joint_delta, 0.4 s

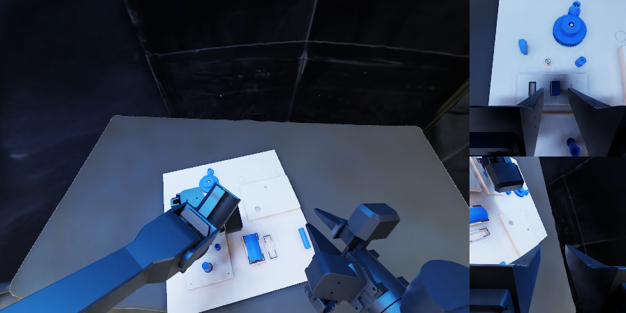R joints 15 46 27 -4 -9 -67, 290 -145 193, 83 39 -39, 51 -26 82, 33. L joints -36 99 57 -30 -22 -49, 327 95 49, 46 14 -88, 29 -96 0, 32. Camera 173 -18 561, 57 7 -82, 6 -100 -4

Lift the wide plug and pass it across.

R500500500500500500499 L497523480538496498501
